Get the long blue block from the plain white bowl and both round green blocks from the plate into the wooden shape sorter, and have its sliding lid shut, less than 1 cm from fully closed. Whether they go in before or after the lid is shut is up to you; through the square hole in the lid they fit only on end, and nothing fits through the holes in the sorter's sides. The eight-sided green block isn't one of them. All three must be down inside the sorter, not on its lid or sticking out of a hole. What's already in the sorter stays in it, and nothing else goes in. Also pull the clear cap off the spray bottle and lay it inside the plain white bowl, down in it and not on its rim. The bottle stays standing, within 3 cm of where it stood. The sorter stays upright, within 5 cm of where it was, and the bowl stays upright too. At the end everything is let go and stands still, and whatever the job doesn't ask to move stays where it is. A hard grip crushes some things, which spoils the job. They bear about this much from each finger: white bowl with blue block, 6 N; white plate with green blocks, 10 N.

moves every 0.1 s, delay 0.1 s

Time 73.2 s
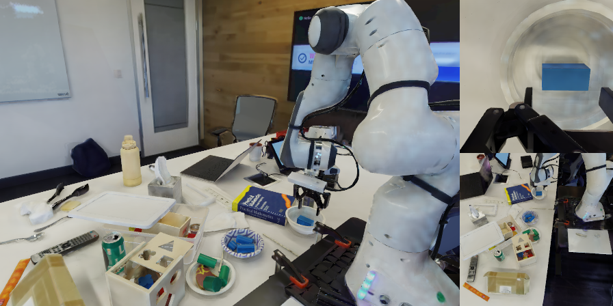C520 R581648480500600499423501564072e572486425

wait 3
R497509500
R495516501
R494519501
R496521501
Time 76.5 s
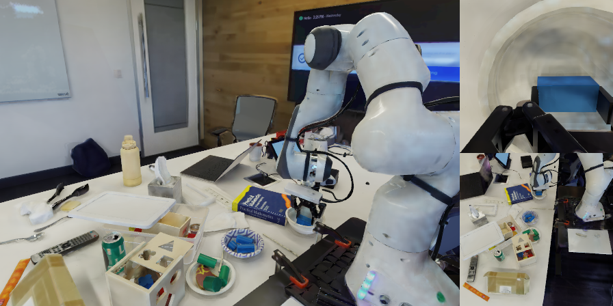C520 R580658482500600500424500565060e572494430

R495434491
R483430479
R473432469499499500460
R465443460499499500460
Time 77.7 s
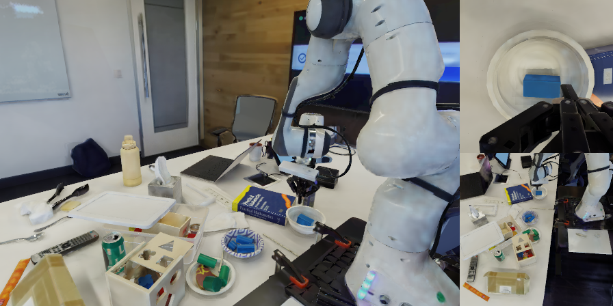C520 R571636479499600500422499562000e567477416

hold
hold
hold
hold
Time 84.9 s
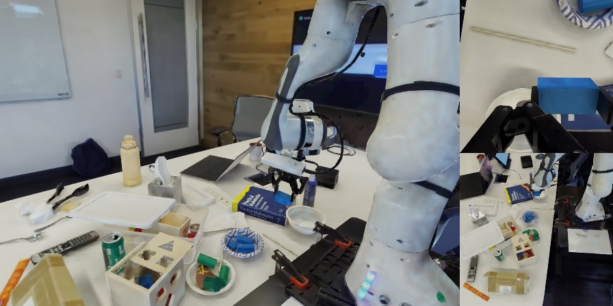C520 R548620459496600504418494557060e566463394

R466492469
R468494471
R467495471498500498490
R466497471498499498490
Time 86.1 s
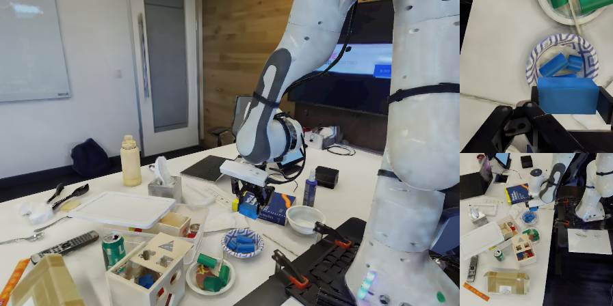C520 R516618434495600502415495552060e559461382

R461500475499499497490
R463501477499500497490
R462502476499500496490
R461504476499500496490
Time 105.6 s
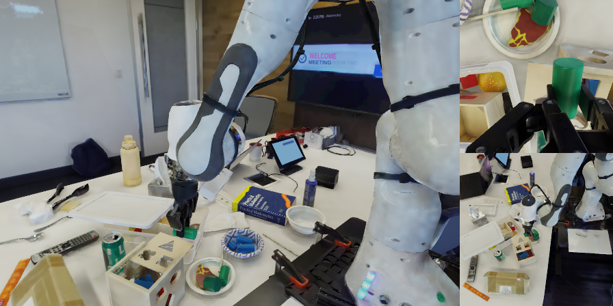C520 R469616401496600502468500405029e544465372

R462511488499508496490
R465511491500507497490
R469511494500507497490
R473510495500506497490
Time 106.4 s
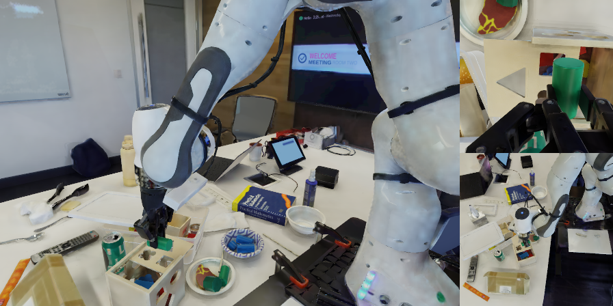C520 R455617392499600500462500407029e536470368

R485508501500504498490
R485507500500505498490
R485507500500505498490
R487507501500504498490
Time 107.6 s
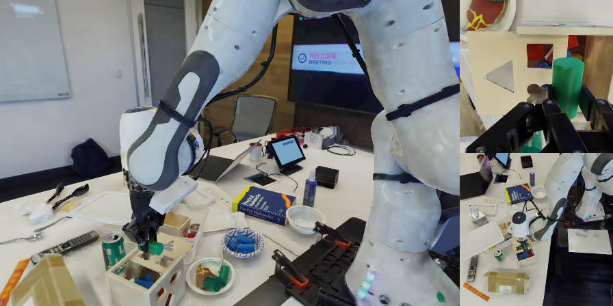C520 R450619390501600499458499409029e532473368

R500501504
R501499502
R502498501
R502497500
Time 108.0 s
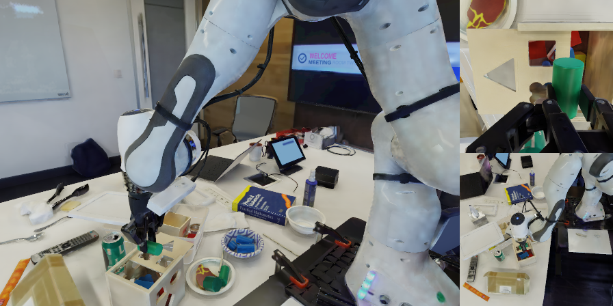C520 R449620391501600499457500410029e531474368

R502498500
R502498500
R502498499
R502498499
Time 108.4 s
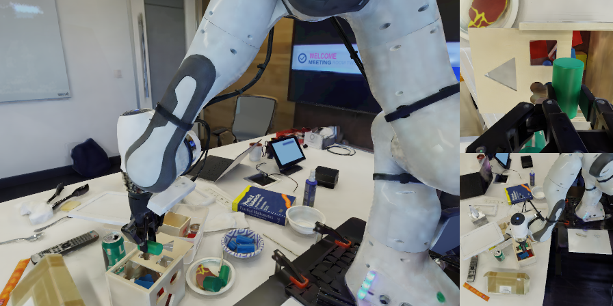C520 R449620391502600500458501409029e531474368

R502498499
R502498499
R498500489
R494502479
R490505470
R487509466
R489514475
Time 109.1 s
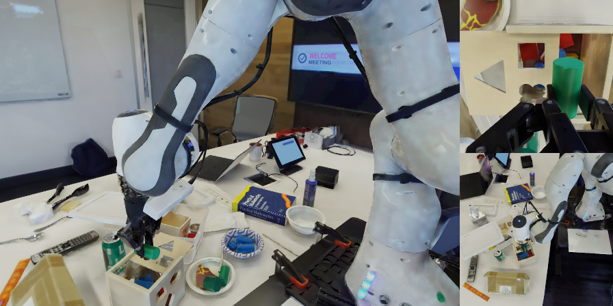C520 R448620386501600500458501409029e530474366

R490520485
R492524495
R492527500
R491527501
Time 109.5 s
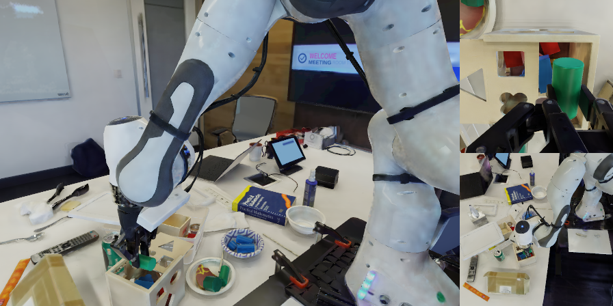C520 R448623380503600500458501409029e529476364

R490526501
R489526501499500503490
R489525500499500503490
R489525500499500503490
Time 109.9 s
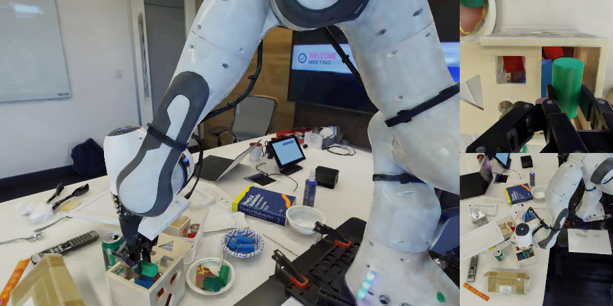C520 R448628381504600501458502409029e526479364

R489525500499500503490
R489525501499501504490
R489525501499501504490
R489520500498501503490
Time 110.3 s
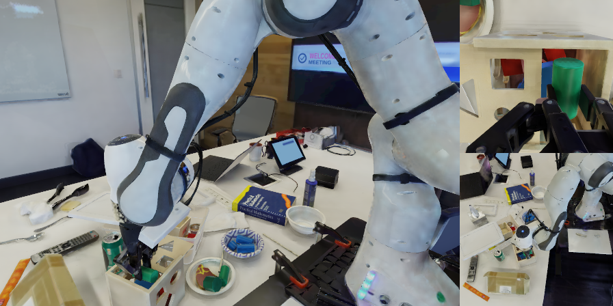C520 R448632381504600501459503409029e523481364

R489516500498501503490
R489511500498501503514
R490509500498501504509
R490509500498501503509
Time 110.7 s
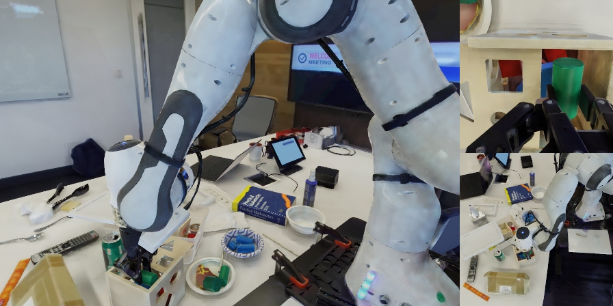C520 R448635381504600501459503409032e522483364

R491509500498501503500
R493497501498501503500
R495484500
R499469500
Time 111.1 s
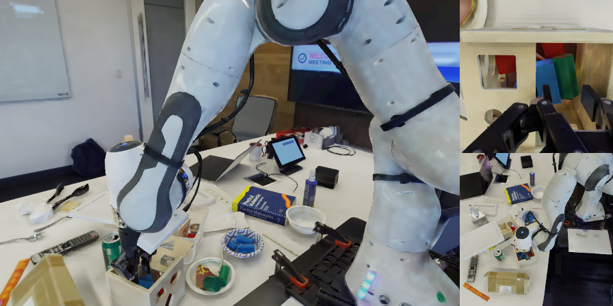C520 R446635381502600501458501409038e521483365

R503457500
R518460505499498500534
R534468510499496498534
R549481517498494497531
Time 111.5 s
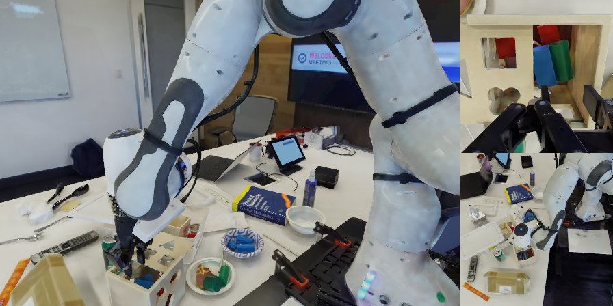C520 R443628382499600500457500410046e525480366

R557490521498492497521
R555494521498492498512
R553495519498492500500
R552495517498492501500
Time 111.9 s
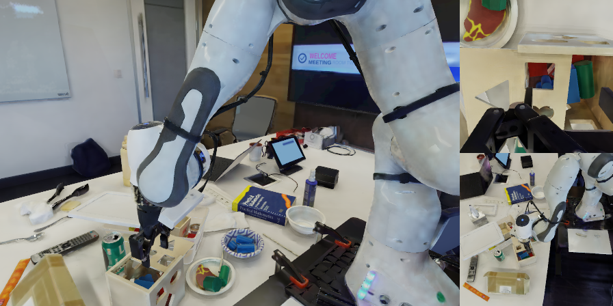C520 R456627390502600499461500408072e530475370

R549495515498492501500
R549495515498492501500
R549495516498491502500
R547494515498492502500
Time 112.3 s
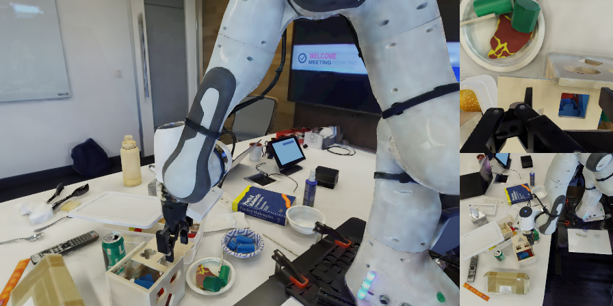C520 R468628396502600498467499406072e534472374

R548497516498492502500
R548498516498492502500
R546500515498492502500
R545504515498491501500
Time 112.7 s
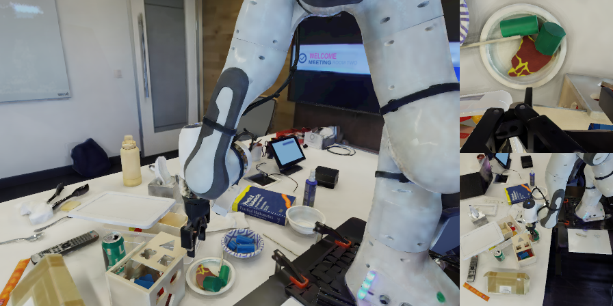C520 R481630402501600496472497404072e538470379

R544509516499491501500
R541511514499492501500
R535517511499492501500
R528521508499493501500
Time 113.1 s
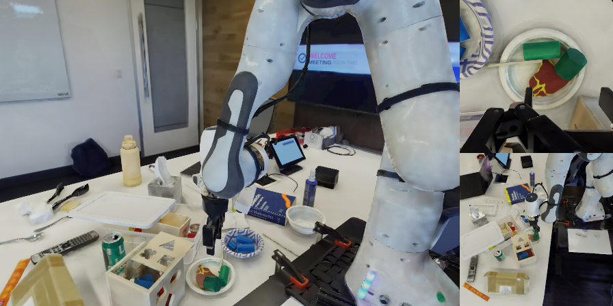C520 R492633408501600495478495403072e541471385

R521524505499493501500
R516523503499494501500
R513520502499495501500
R509517501500495501500
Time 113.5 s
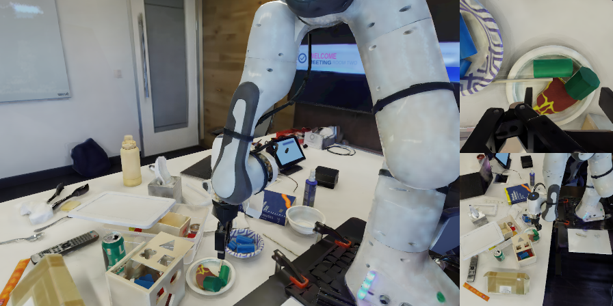C520 R498639410501600494482494402072e540474391

R506513501500496501500
R503512501500496500500
R501511500500496500500
R501511501500496500500
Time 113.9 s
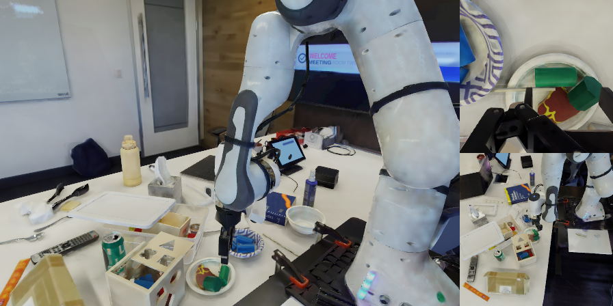C520 R500643410501600493483494402072e538477394

R502511501500496501500
R502508501500496501500
R502506502500497501500
R502503502501497500500
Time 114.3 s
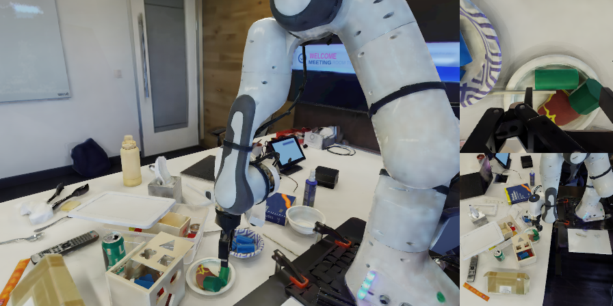C520 R500646410501600493484493401072e537479396

R501501502501497500500
R501500501501497500500
R502500501501497500500
R502500500501497500500
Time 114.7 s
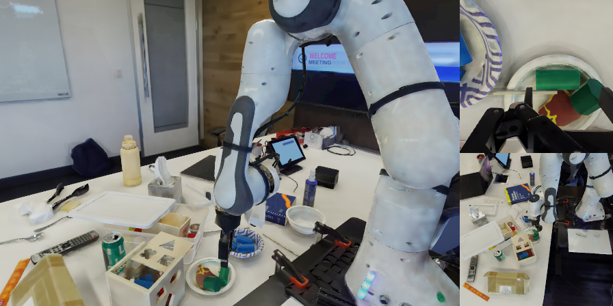C520 R500646410500600493485493401072e536479396

R502500500
R503500500
R503500500
R503500500
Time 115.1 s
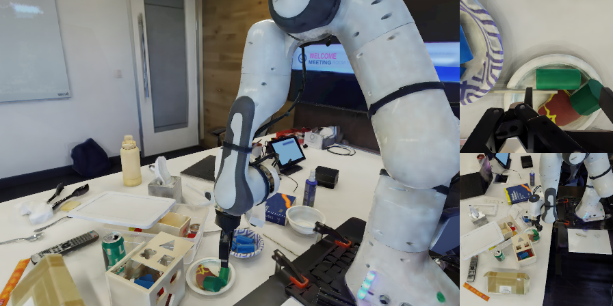C520 R500646411500600493487493401072e536480396

R502500499
hold
hold
hold
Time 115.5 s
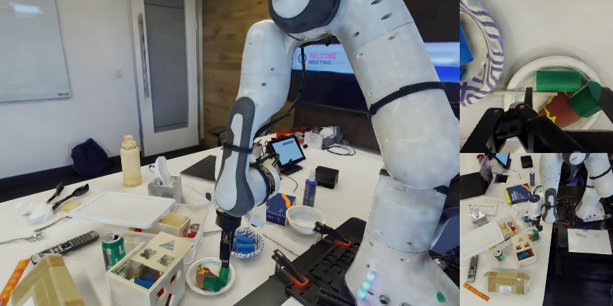C520 R500646410501600494487494401072e536480396

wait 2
R503510500501501500500
R505518499502502500500
R506521499502502500500
R503524498
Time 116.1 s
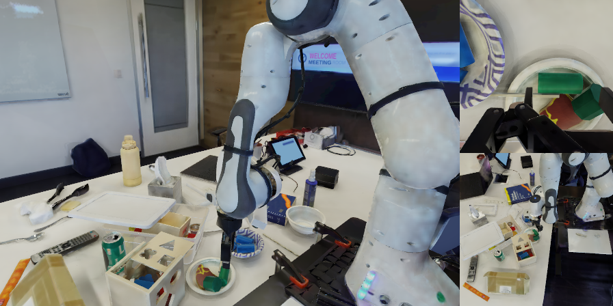C520 R501648411500600495487495401072e535481396

R500523498
R497521499
R494518501
R494515501
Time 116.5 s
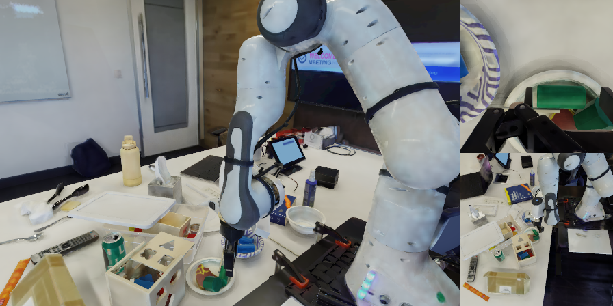C520 R503654410501600496487496401072e531486398

R492514502
R492513501
R491513501
R491512501
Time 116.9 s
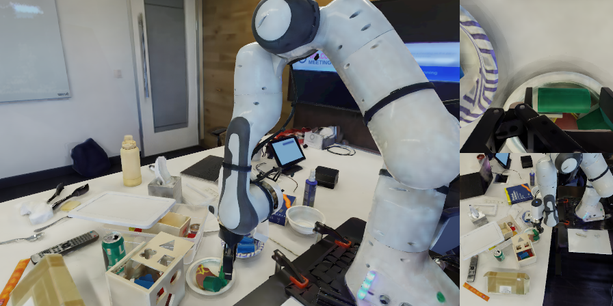C520 R502657410501600496487496401072e529489400

R492509501
R494507501
R495505501
R495503501
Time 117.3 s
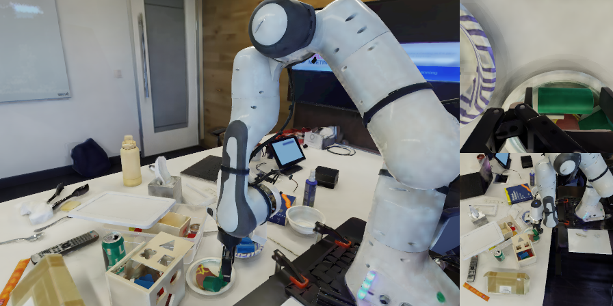C520 R502658410501600496488496401072e528490400

R495503501
R496503500
R498502500
R499502499
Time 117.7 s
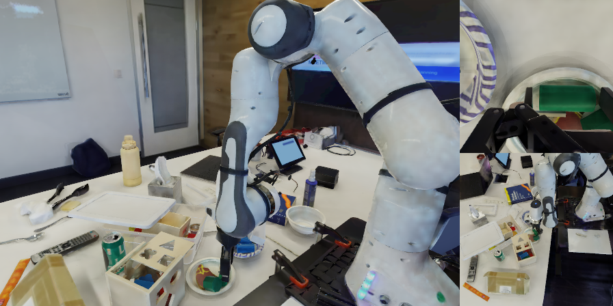C520 R501659410500600496487496401072e528491400

hold
hold
hold
hold
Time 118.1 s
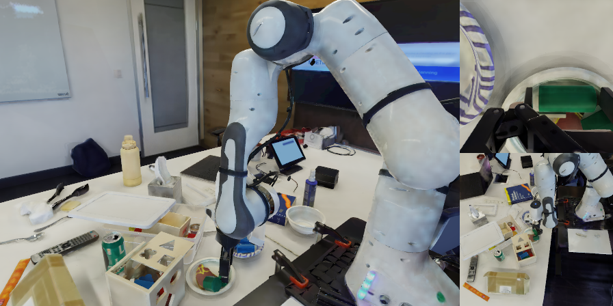C520 R500660410500600496486496401072e527492400

R500499500500500499460
R500499500500500499460
R501499500500500499460
R501499499500500500460
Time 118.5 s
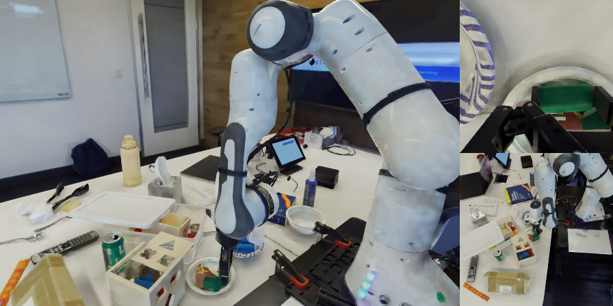C520 R500660410500600496486496401060e527492400

R502499499500500500460
R502500499500500500460
R502493500
R502486500
R502474500
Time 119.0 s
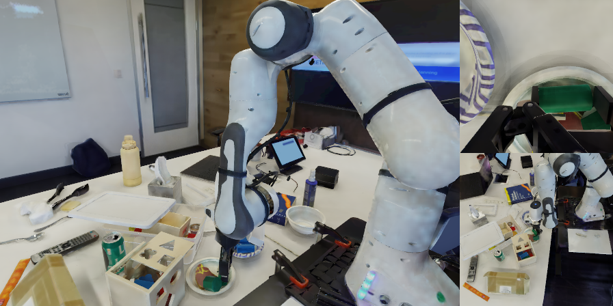C520 R500659410500600497486497401060e527491399

R502462500
R501444499499502499490
R501430498499504499490
R494427494500511499490
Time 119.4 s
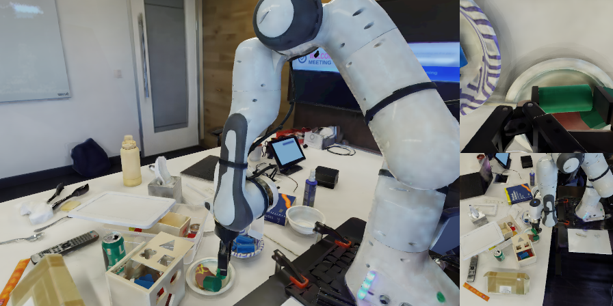C520 R499652411500600496484496401060e531485396

R489428489501518499490
R484439483501523499490
R482450480501525500490
R481461480500526500490
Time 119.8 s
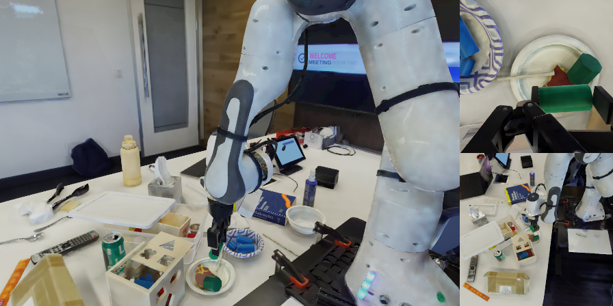C520 R493635410500600498467498406060e539472384

R482468483500527499490
R482473486500528499490
R479476487500528499490
R477479488500528499490
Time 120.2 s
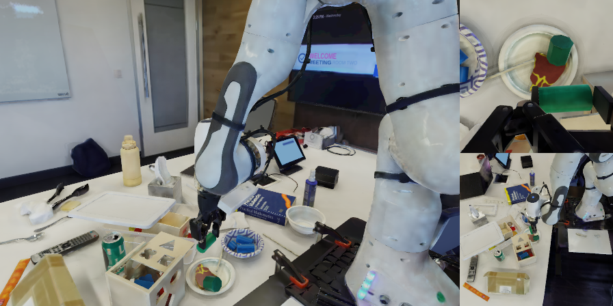C520 R486626405499600499443499418060e542467374

R476482488500528499490
R476485489500527499490
R476487490500527499490
R476489490499527498490
